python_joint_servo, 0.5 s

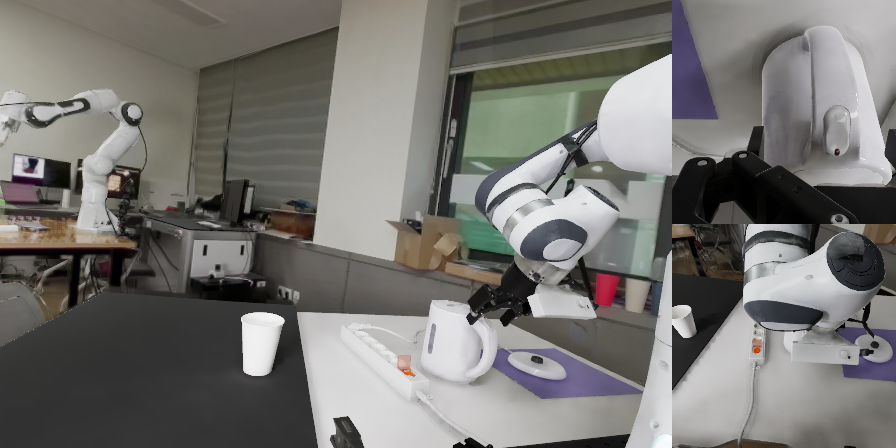R joints -88 54 63 -148 36 211 -88, 481 -187 151, 57 4 -82, -4 100 3, 88. Camera -154 377 364, 96 -29 -5, -28 -95 12
arm.servo_j([-1.540, 0.937, 1.097, -2.590, 0.623, 3.679, -1.529])
arm.gripper.move(0.088)

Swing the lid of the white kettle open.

arm.servo_j([-1.549, 0.648, 1.236, -2.585, 0.925, 3.486, -1.216])
